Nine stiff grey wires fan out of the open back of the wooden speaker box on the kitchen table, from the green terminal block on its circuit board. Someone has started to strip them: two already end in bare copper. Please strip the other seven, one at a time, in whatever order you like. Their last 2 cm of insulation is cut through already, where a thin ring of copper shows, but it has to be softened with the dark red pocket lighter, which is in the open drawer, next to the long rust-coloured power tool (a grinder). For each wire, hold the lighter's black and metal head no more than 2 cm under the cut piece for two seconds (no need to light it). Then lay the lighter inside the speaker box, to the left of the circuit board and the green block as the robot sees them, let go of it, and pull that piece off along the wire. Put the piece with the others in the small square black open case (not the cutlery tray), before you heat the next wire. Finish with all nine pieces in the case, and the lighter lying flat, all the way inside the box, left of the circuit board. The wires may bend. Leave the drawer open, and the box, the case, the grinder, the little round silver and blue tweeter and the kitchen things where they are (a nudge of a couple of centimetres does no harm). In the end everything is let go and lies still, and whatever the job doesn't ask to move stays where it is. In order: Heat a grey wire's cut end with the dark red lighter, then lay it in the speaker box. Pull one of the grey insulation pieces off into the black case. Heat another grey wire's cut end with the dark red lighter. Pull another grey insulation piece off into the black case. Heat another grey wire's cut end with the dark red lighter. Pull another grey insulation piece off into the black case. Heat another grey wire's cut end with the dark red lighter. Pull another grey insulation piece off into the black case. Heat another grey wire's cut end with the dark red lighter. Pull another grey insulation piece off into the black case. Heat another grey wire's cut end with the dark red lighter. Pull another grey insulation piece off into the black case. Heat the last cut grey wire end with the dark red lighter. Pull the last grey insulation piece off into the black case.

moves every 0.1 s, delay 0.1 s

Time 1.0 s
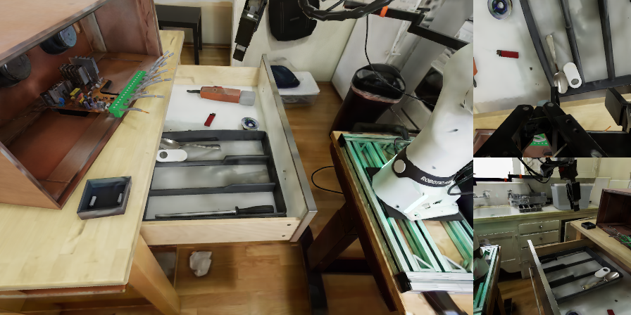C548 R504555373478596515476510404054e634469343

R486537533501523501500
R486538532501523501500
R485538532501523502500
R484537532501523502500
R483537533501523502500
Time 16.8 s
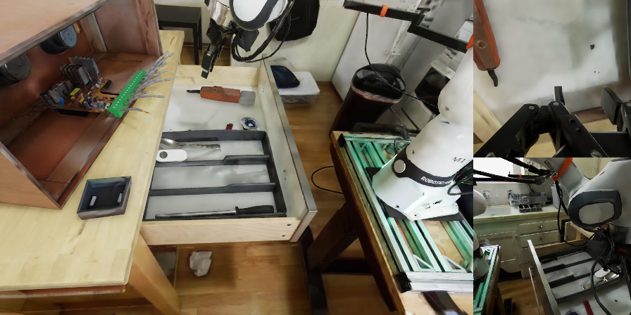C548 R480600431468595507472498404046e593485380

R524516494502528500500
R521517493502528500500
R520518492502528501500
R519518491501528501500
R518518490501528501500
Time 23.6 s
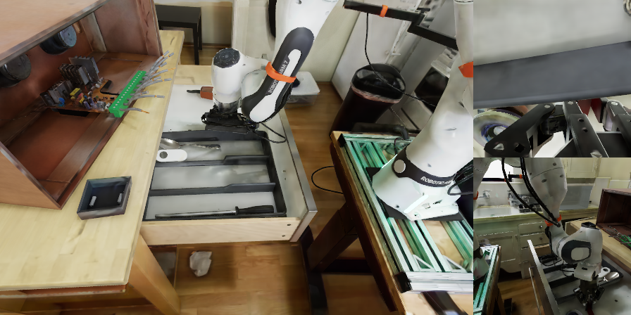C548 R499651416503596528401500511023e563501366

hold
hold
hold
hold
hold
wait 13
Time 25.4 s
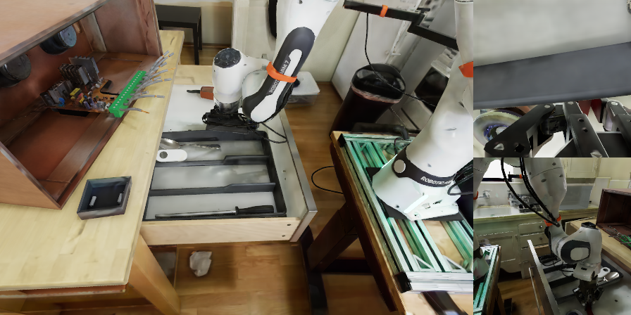C548 R500651416503596528401500511023e564500366

hold
R498490502500499500490
R498481504500497500490
R498467507499495500490
R499458508499492499490
R500452509499488498490
R500450509499485497490
R500457507499481497490
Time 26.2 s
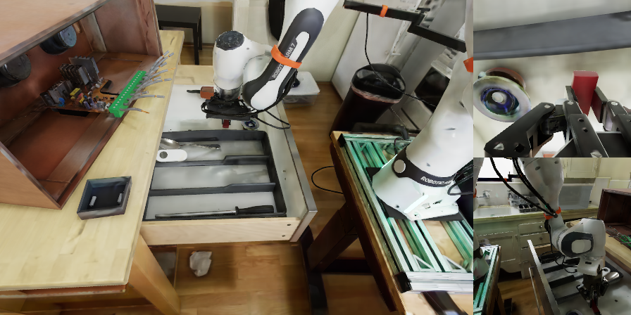C548 R497639420499596528400498503023e569494366

R499466506499477497490
R499475505499474497490
R498480504500473497490
R495482505500472498490
R493483505500472499490
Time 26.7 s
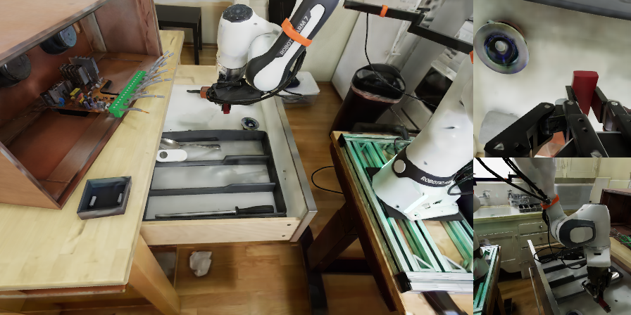C548 R496627424493596528403500476023e578488368

R492483506499472499490
R492482506499472499490
R491482506499472500490
R490482505499472500490
R490482505498473500490
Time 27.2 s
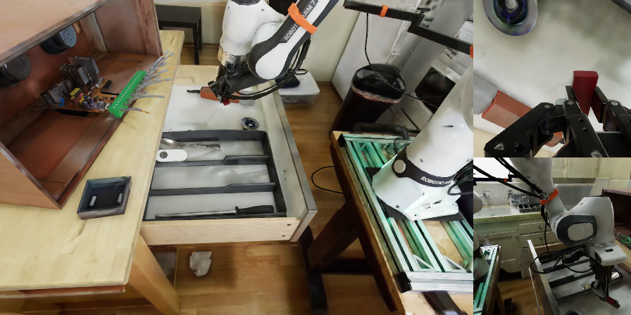C548 R494620427485596525417501444023e584486372

R490482505498473500490
R489482505498473501490
R489482506499473501490
R488482507499473500490
R487482507498473500490
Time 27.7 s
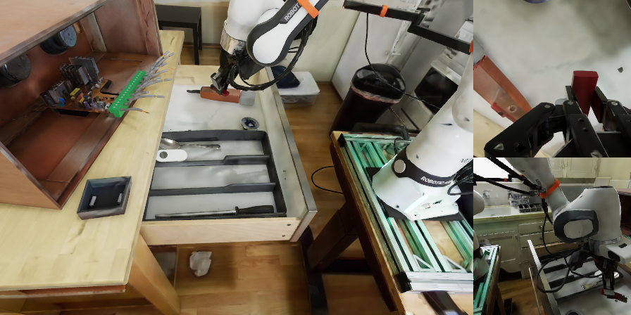C548 R492613430477596519440501420023e589484375

R487482507498473499490
R487482507498473499490
R487482507497472499490
R486483506497472499490
R485483506496472500490
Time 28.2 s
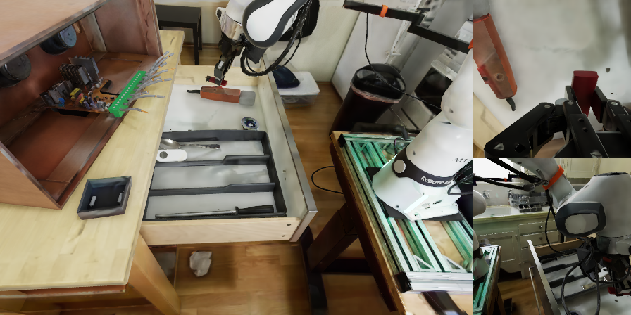C548 R490606433473596512470503405023e594483379

R484484506496473500490
R482485505495472501490
R481486506495472501490
R480486506495472501490
R480486506495472502490
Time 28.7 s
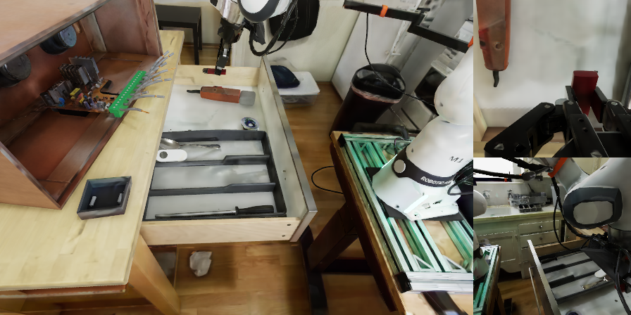C548 R488599437473596503503505400023e597484382

R478485505494472502490
R477484504494472502490
R470482501493472502490
R464481499493472502490
R456482494493475502490
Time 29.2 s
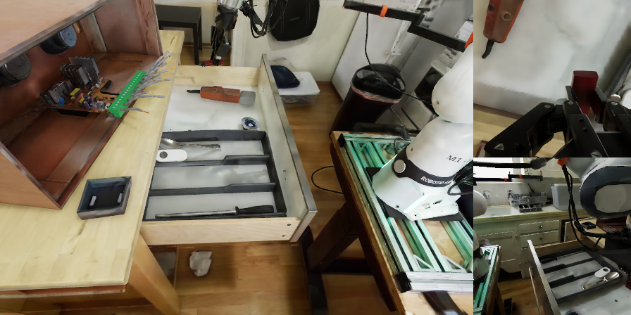C548 R484592439475597494536504407023e597487387

R451485491494478502490
R451491487495483502490
R454496485495488502490
R459499484496492501490
R465501486496494501490
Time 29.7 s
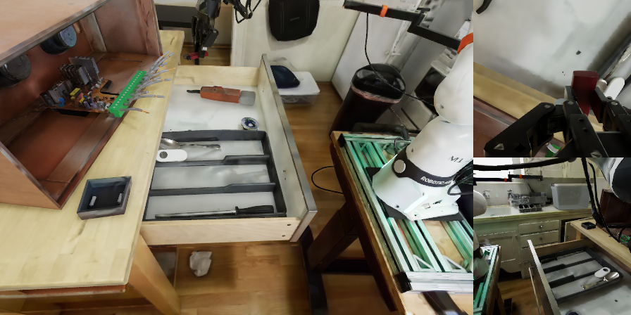C548 R472585436476596487554502416023e592493391

R472502489496496501490
R477502491497497500490
R480502492497498500490
R481502492497499499490
R482502492497499499490
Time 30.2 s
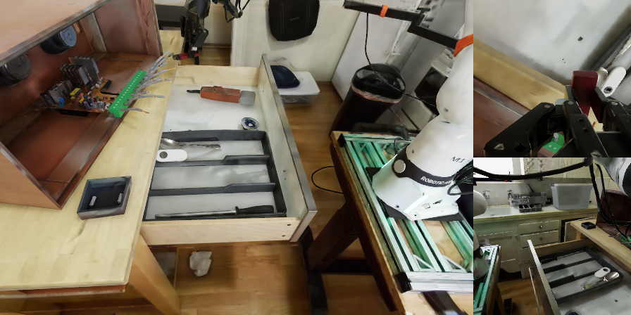C548 R465584432476596486557502418023e588496392

R484503494
R484501494
R483500493
R485501494
R487502495
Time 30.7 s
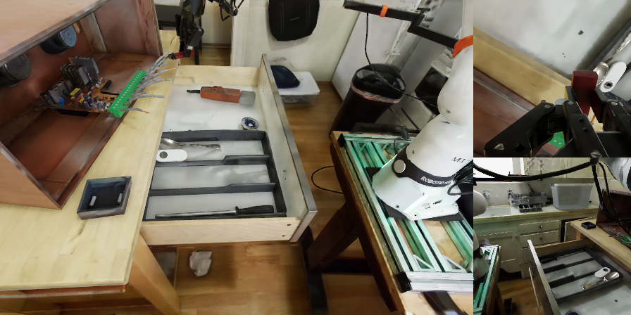C548 R462583430476596485558502418023e586497391

R490504496
R492505498
R492505498
R492505498
R491504498
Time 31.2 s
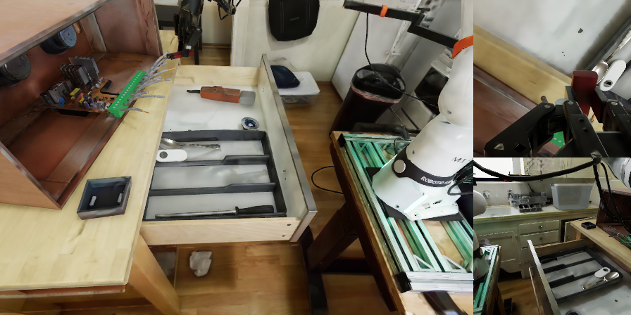C548 R461583430476596485558501419023e585498391

R493502498
R495500499
R498498500
R500497500
R501498500
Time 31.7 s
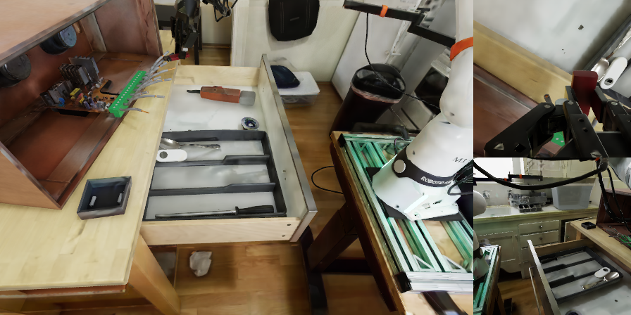C548 R459584429477596483558500419023e582500392

R502499499
R502499498
R502500498
R502500498
R502500498
R502500499
R502500499
R502500499
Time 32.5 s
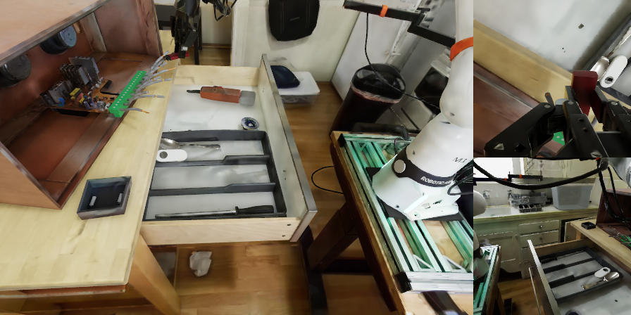C548 R459584429476596483558500418023e582500392

R502500499
R502500499
R502499500
R502499500
R502498501
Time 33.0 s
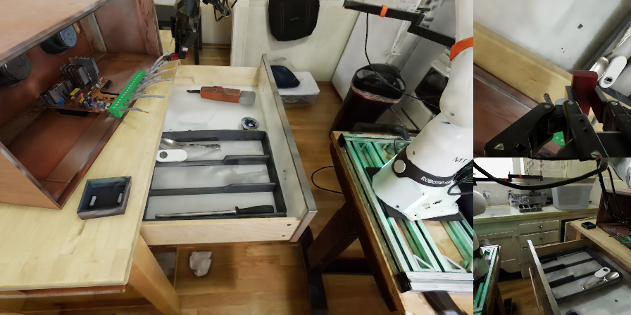C548 R459584429477596483558499418023e582500392

R501499501
R501499501
hold
hold
hold
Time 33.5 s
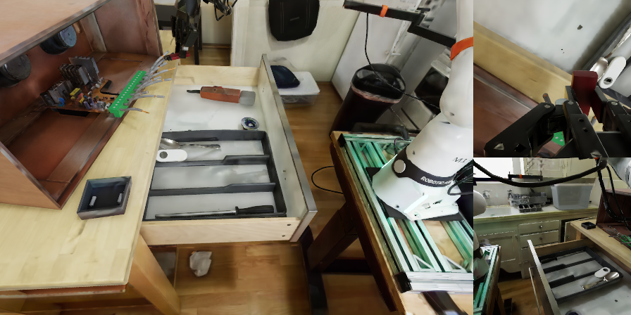C548 R459584429477596483558499418023e583500392

hold
hold
hold
hold
hold
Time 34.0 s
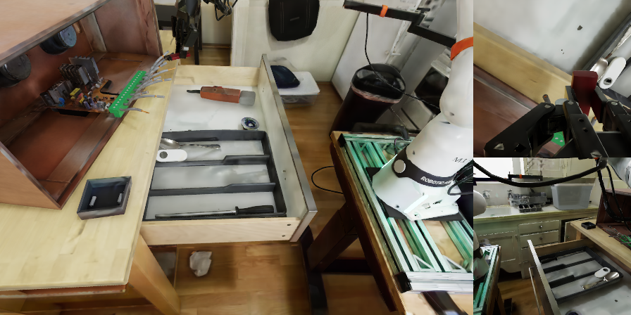C548 R460584429477596483558499418023e583500392

hold
hold
hold
hold
hold
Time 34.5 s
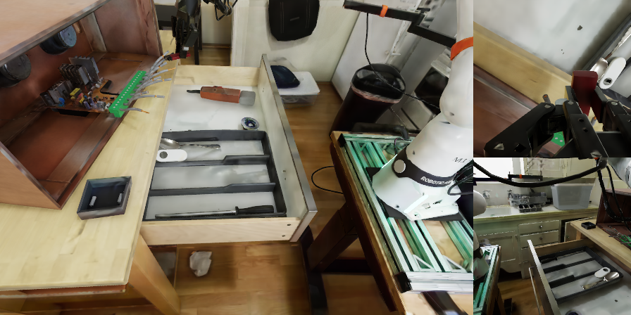C548 R460584429477596483558499419023e583500392

R507501505
R515501511
R527502519
R535501524
R531488520
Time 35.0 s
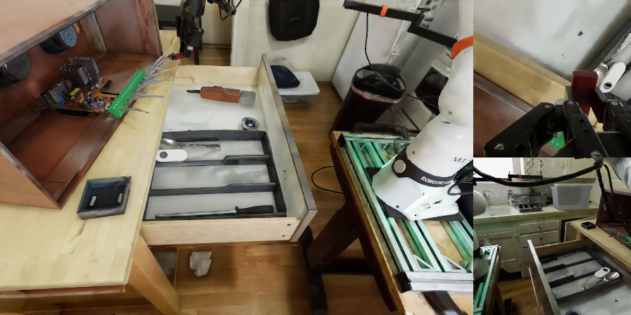C548 R464584433476596483558500419023e585498392

R524475512
R511462500500501500490
R504454490
R498460475498503500490
R493467466497505502490
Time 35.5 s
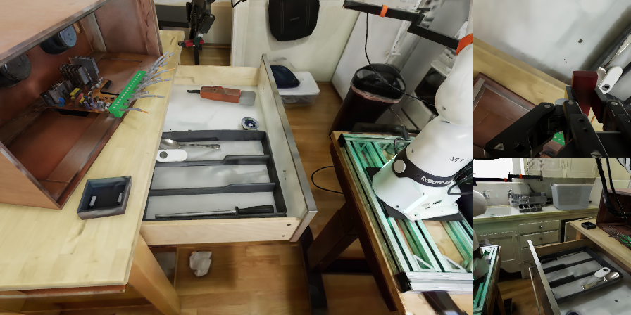C548 R469575438474595483557501418023e590493391

R489481458496508502490
R488493454496510503490
R487500453496511504490
R486502453497512504490
R487502453497512504490
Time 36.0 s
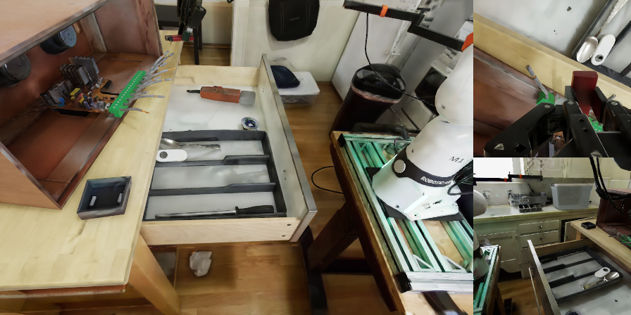C548 R463569422467592481551500414023e592488384

R487500454498513504490
R486499453498512505490
R485498452498512505490
R485498452498512505490
R485497453498512505490
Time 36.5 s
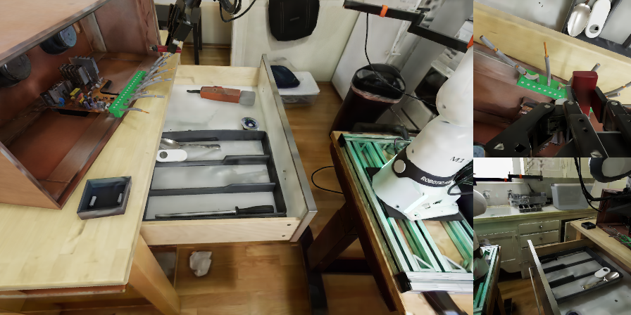C548 R457570405457589482539500408023e593483377

R485497452498512505490
R484497453498512505490
R483497452498512506490
R483496451498512506490
R483496451498511506490
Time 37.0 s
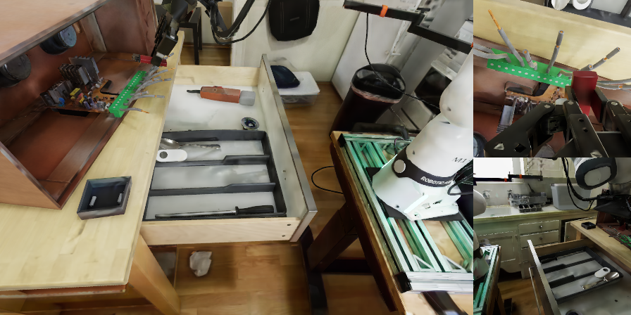C548 R451570388448584486527501404023e592480370

R483496451498511506490
R482496453498511506490
R482496454499511506490
R481497454500511506490
R481497453500511506490
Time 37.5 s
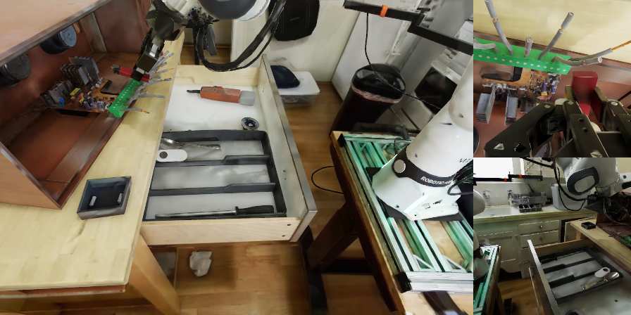C548 R445570371440579491514500401023e590479363

R481497452500511507490
R479498451499510507490
R478499451499510507490
R478501452500509506490
R473507455500508505490
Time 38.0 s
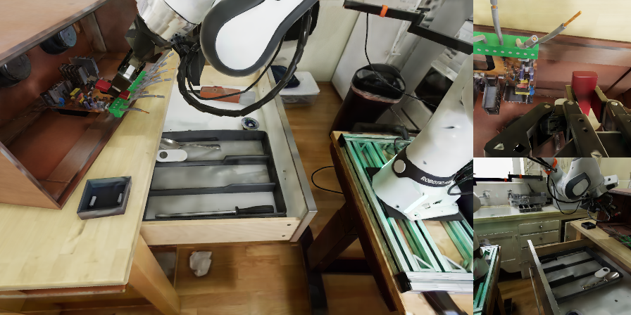C548 R438570355432573500501500400023e584480353

R467513458500507505490
R461518462500506505490
R454527469501504504490
R450534474501502502490
R447538478
